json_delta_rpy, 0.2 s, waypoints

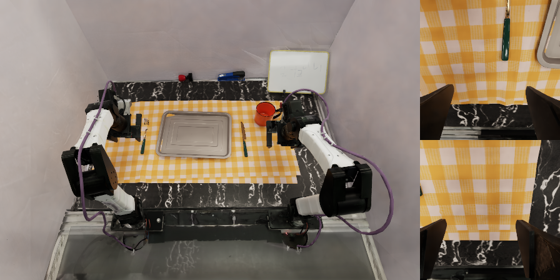R 280 -276 116, 40 -1 -91, -3 -100 0, 91. L 316 364 129, 33 0 -95, 1 -100 1, 90. Camera -187 8 952, 51 1 -86, -1 -100 -2

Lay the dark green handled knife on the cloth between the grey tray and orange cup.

{"right": {"position": {"x": 3.2, "y": 1.2, "z": 2.2}, "rotation": {"roll": -0.1, "pitch": -0.1, "yaw": 0.1}}, "left": {"position": {"x": -0.4, "y": -0.4, "z": -0.1}, "rotation": {"roll": 0.0, "pitch": 0.4, "yaw": -0.3}, "grip": 1.00}}
